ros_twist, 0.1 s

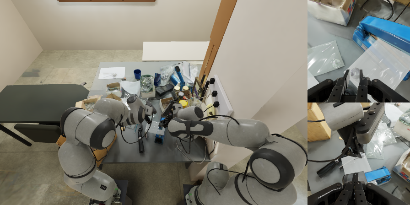R 431 -43 225, 30 53 -79, 87 -50 0, 0. L 501 62 109, 14 -30 -94, -83 -56 6, 25. Camera -127 -9 1127, 63 3 -77, 6 -100 0

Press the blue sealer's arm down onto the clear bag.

right_twist: {linear: {x: 0.004, y: 0.010, z: -0.010}, angular: {x: 0.00, y: 0.00, z: 0.00}}
right_gripper: {position: 0.000}
left_twist: {linear: {x: -0.011, y: -0.043, z: -0.018}, angular: {x: 0.00, y: 0.00, z: 0.00}}
left_gripper: {position: 0.000}
